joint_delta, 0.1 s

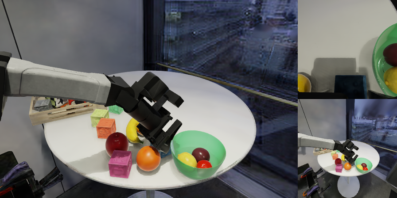R joints -18 131 110 -30 -3 -3, 537 -172 37, 62 -15 -77, -24 -97 0, 74. Camera 182 -478 455, 62 62 -48, 70 -71 0

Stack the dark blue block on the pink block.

R500495497505500500500
